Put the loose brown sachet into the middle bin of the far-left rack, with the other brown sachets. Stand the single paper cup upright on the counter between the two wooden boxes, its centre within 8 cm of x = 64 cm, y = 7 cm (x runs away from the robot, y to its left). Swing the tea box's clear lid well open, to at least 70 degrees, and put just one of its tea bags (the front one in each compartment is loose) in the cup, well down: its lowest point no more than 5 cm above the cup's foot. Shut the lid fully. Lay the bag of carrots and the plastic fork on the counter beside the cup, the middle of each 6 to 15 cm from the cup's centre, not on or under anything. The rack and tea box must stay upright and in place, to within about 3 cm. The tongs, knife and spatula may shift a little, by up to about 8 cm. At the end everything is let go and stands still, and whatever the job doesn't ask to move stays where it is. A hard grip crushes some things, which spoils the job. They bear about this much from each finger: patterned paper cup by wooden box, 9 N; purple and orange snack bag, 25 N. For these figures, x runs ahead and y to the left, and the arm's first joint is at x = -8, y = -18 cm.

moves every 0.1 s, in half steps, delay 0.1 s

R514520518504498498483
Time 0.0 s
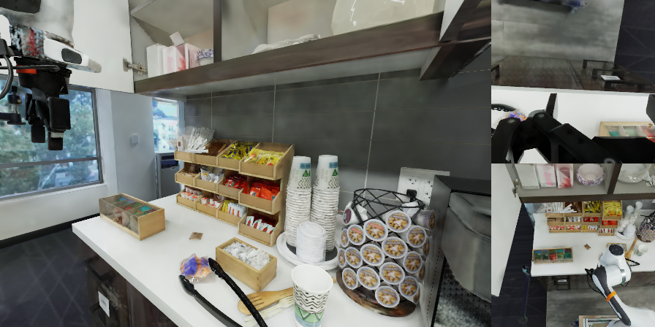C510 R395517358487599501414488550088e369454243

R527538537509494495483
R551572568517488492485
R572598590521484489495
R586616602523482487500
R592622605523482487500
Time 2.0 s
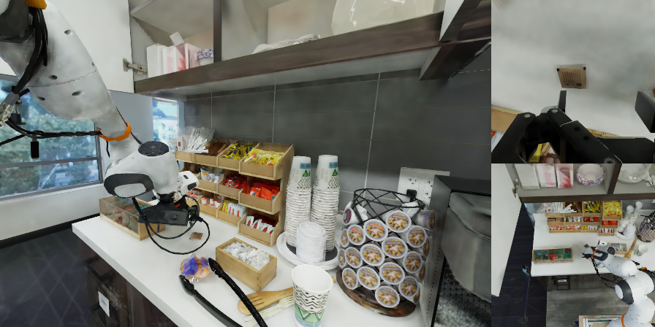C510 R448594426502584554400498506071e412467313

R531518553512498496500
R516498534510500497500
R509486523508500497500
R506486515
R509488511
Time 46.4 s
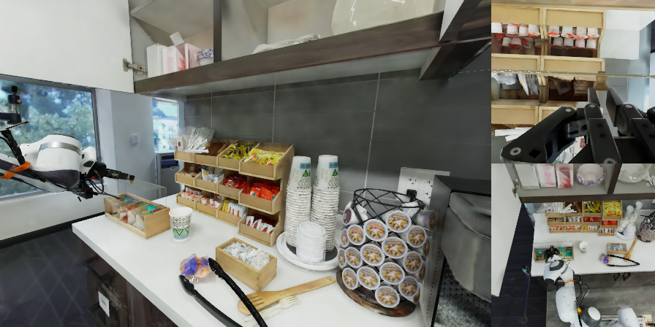C510 R376557470552539576417503556015e333489318

R478506505492496513490
R478506503493498511490
R478506503495498511490
R478506503495498511490
R478506503497498508490
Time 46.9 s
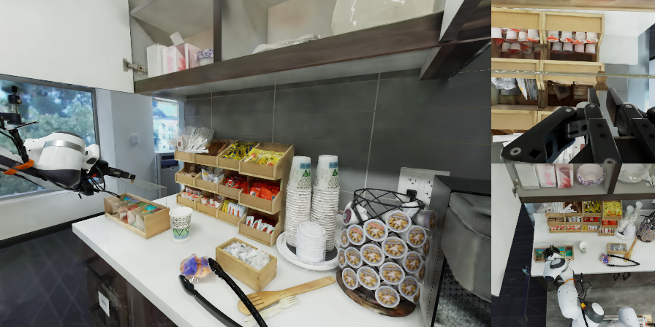C510 R376557470551542575417502555015e338486319

R480506501497498506490
R484506500
R488506500
R492506499
R496506499
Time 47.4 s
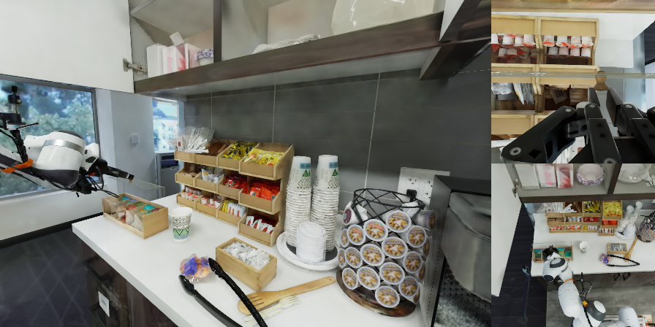C510 R374557470549544575416500555015e339484319

R498506500
R500506500
R500506500
R500506500
R500506500
R500506500
R500506500
R500506500
R500506500
R500506500500498500519
R500506500500498500519
R500506500500498500519
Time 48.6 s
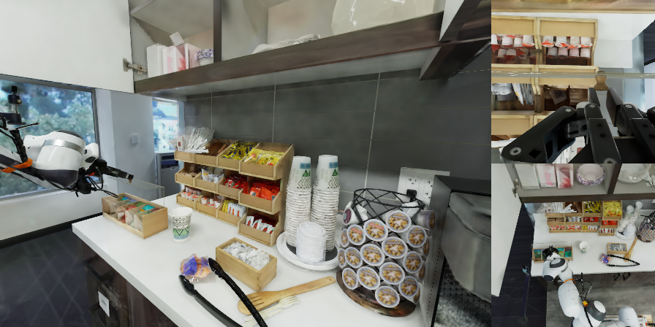C510 R373558470548545575416500554023e339484319

R508498501502500500511
R514488502
R514484502
R512484502
R506490501
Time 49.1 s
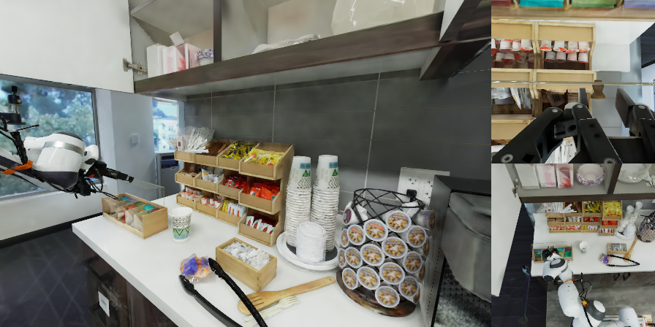C510 R374559470548545575416500554034e339485320

R502496500
hold
R498500498
R498500498
R498498498
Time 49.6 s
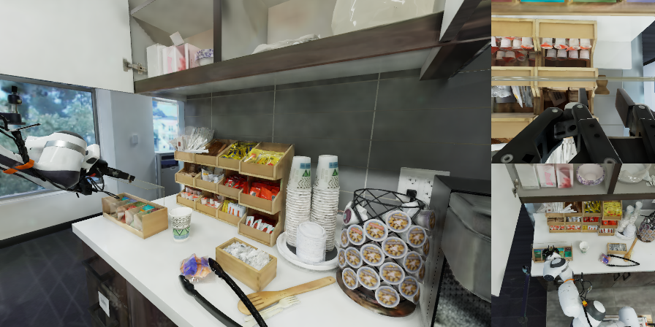C510 R374558471548545575416499554034e339485320

hold
hold
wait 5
R490498483496504501500
R478498467494506503500
R470500439486506504492
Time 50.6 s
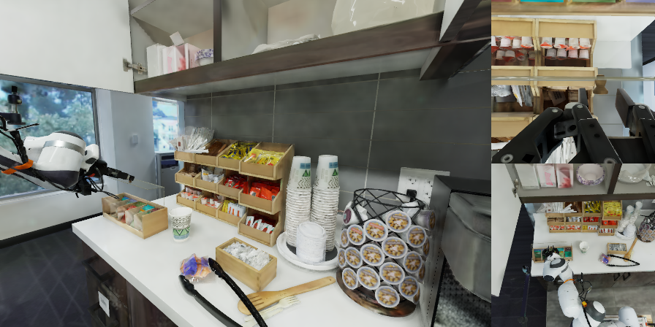C510 R373558470549544575416500554034e339483318

R463504418476506505492
R482520409460492503494
R501536409446476501500
R521544413435464498500
R532546417431458499500
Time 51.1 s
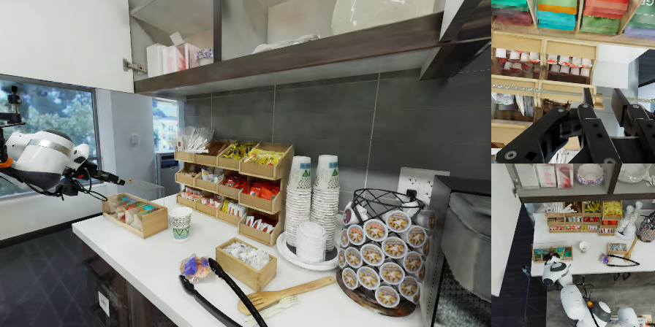C510 R371564458546557568413514548026e346475314

R529540424433452498500
R523534427437448498500
R519530431443442495500
R518532433447440493500
R518532439452436490500
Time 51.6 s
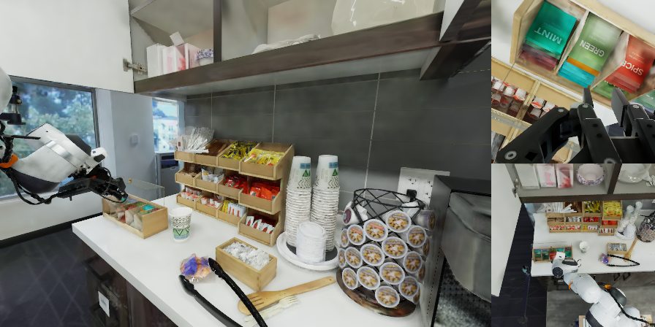C510 R378576447531579552405530511026e365466316

R521532443456434489500
R524532451464430488500
R525532457470428490500
R525530462477424491500
R526530468479422491500
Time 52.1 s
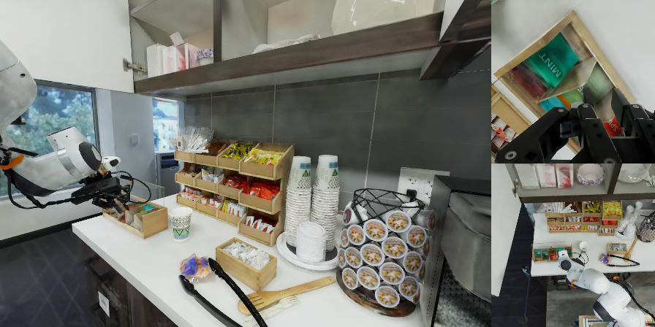C510 R384586438519589542414535464026e378464317

R529526474483426490500
R528524482487428490500
R529516502496442488500
R529512521503456490500
R532508544512474486500
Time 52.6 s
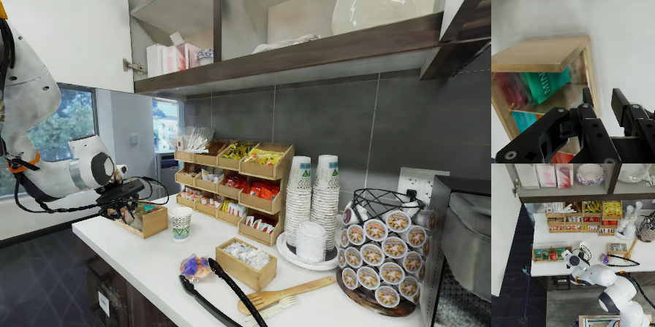C510 R391592434510591539438537431026e387466320

R532504562520486485500
R536502576524494483500
R537500586528500482500
R528498581524502485500
R522498574521502487500
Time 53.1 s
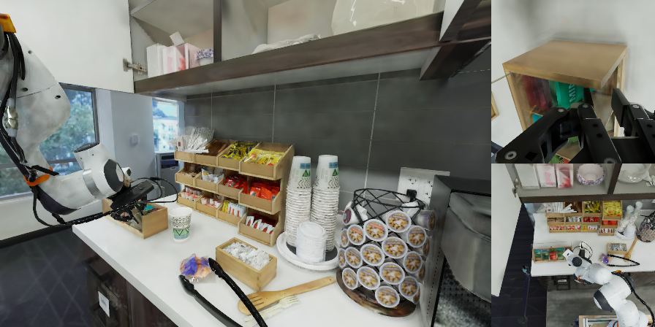C510 R398594442516585551445550433026e383470325

R511496555515500492500
R507494541509500495500
R504492530506498497500
R503488526
R505488522
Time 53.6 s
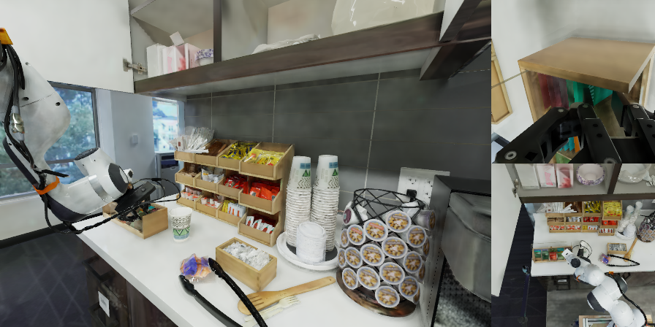C510 R399595447519582554447555436026e378474328

R505488522
R504492518
R505496511
R503500506
hold
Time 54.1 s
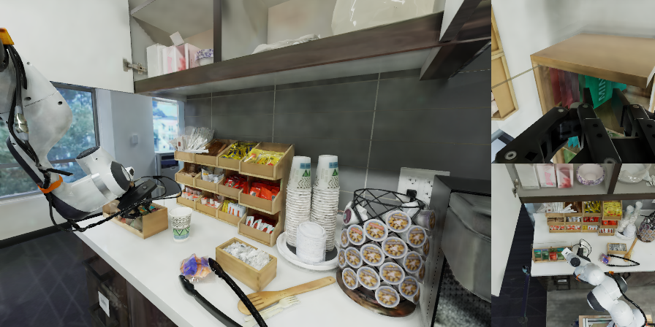C510 R400593449519581555447556436026e378474329

R496502501
R494502499
R494500499
hold
hold
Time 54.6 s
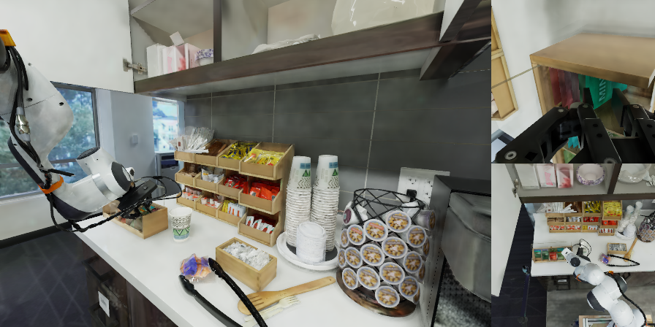C510 R400594450519581555447556436026e379475329

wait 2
R506498503
R509498507
R509498507
R511500509
R511502509500500498500
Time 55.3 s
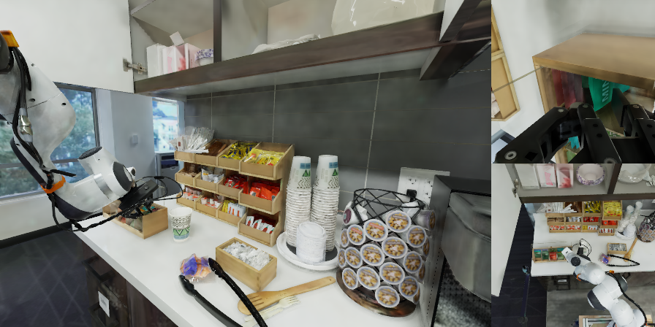C510 R401593450518581556446556437026e380475329

R507508507
R505514505
R502516504
R502518502
R502518502
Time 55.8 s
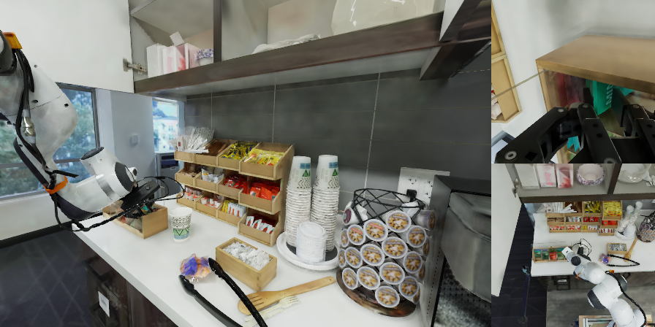C510 R402594451519581556446556437026e380475330

R502516502
R502516502
R502516502
R502516502
R502516502
R502514500
R502514500
R502512498
R502508498
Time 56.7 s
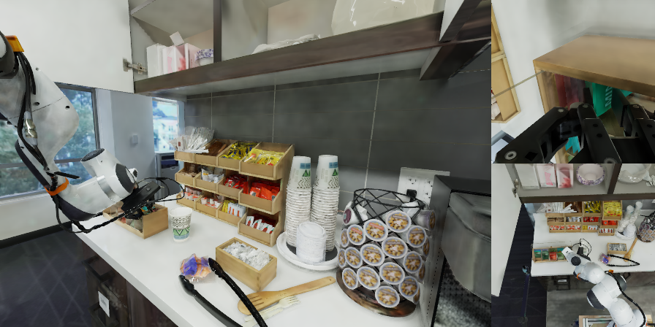C510 R402595452519581556447556437026e380476331

R502506498
R502506498
R501506496
R501506496
R501506496
R501506496
R501506496
R501506496
R501506496
R499504496
R499502494
R499502492
R497502490
R494504487
R494506485
R489506479496502501500
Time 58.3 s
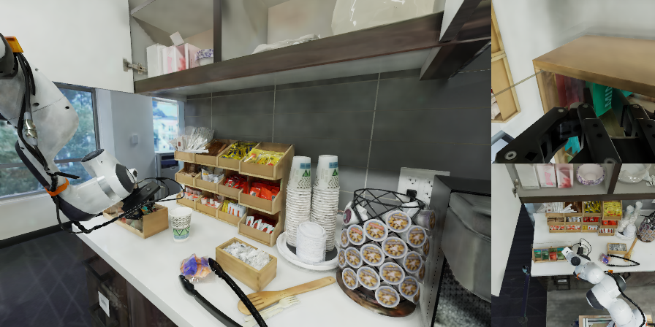C510 R402595452519580556447557437026e379477331

R487506475494502503500
R484506470493500505500
R481506464491500505500
R479506458485498510500
R476506453479498511500
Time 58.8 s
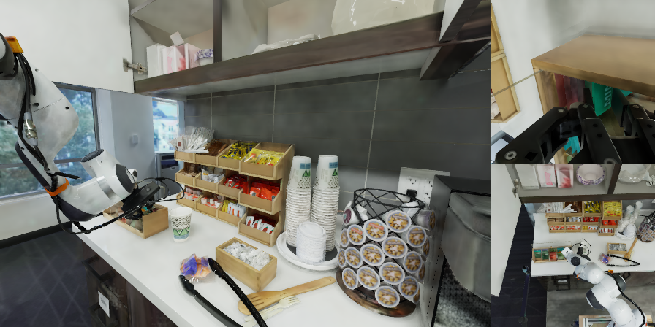C510 R401595452518581556446556437026e382476330

R478504450477496511500
R477508448470494514500
R479514448464494517500
R484512454468494514500
R488496469479494509500
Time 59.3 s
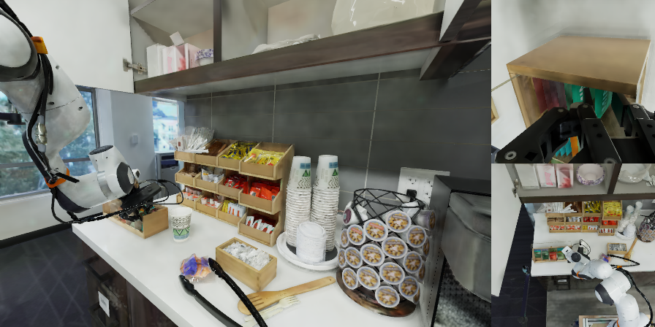C510 R398599446509590543443540429026e393474328

R492484485488494504500
R491480489492496503500
R489480491494496501500
R491480493
R495480493
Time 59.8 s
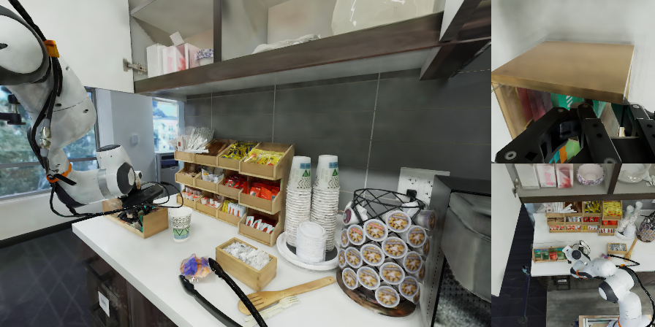C510 R398599445506591540443536426026e397474327

R499480492
R503484492
R503488492
R501496492
R499502490
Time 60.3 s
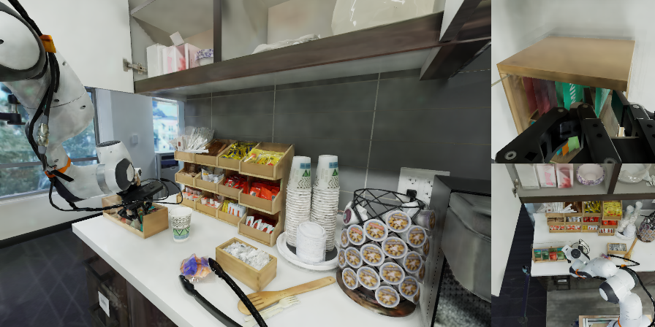C510 R398596445507592539444536425026e397473326

R499504490
R499502494
hold
hold
hold
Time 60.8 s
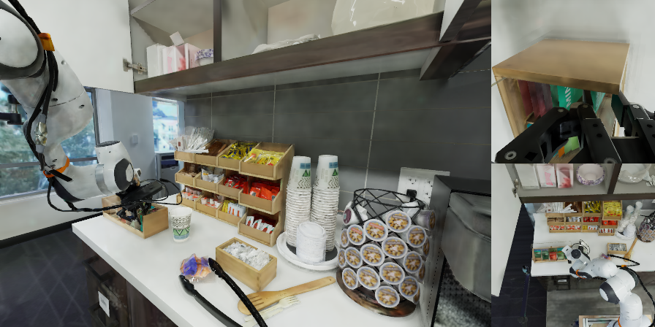C510 R398597444507592538444535425026e397472326

hold
hold
hold
R498502502502500502474
R498502502502500502474
R498502502502500502477
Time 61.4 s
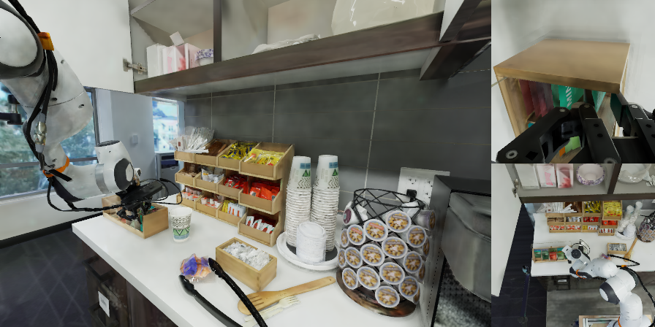C510 R398597444507592539444535425014e397472326

R498502502502500500486
R498500502500500500493
R498500502500500500494
R498500502500500500494
R498500502500500500494
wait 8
R500496498
R499490494
R498482488
R498472482
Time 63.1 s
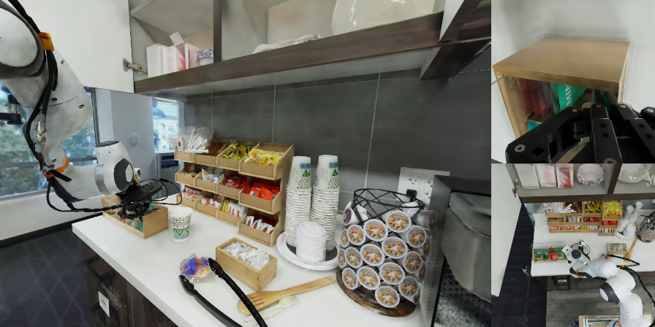C510 R397596444506592539444536425006e397472325

R494468472
R493466463496502501495
R488472451
R485476443494502501495
R482482436492502501495
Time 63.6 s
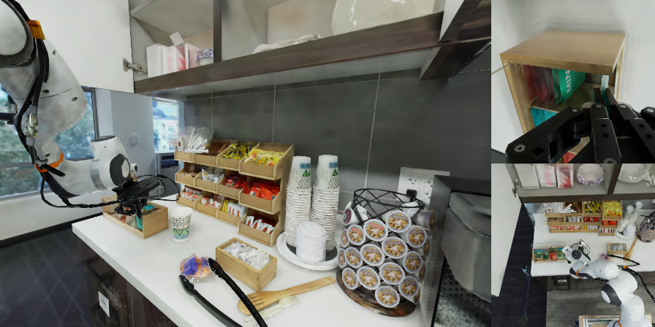C510 R395591442505591540444536425006e396468322

R481482434492502501495
R501468429492506503495
R523452427492512503495
R551432423490518503495
R570416418490520501495
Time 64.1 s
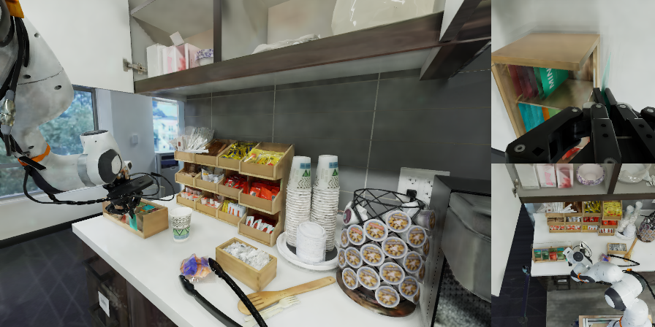C510 R394586433504592538439533428006e395462314

R579410421490522501495
R581412425490522503495
R585424443488524504495
R592434462489526505495
R602450497491528505495
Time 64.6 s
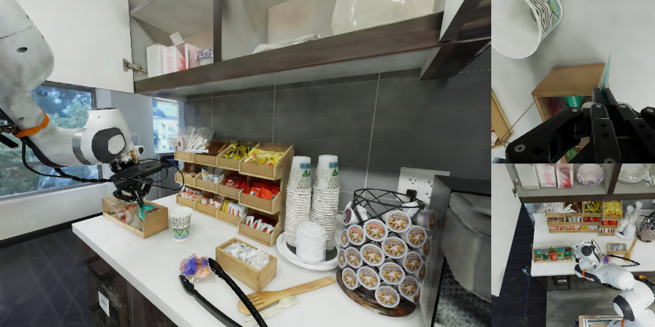C510 R410571424508594533427528438006e395456303

R615462530491532505495
R624472557491534507495
R628482574489536509495
R611508577491532509495
R592530573491528507495
